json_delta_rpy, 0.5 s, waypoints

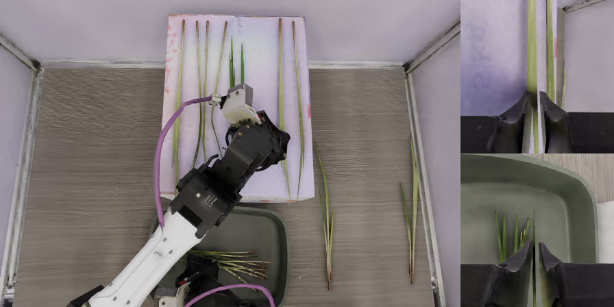R 198 82 85, 39 72 -57, 87 -9 49, 8. L 465 -121 253, 69 -51 -51, 0 -71 70, 8. Camera 298 -5 851, 21 -2 -98, -1 -100 2

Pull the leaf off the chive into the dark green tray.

{"right": {"position": {"x": 0.0, "y": -39.8, "z": 33.4}, "rotation": {"roll": 0.7, "pitch": 1.6, "yaw": -6.8}, "grip": 0.25}, "left": {"position": {"x": -13.6, "y": 23.9, "z": 50.5}, "rotation": {"roll": 0.5, "pitch": -7.7, "yaw": -0.7}, "grip": 0.19}}
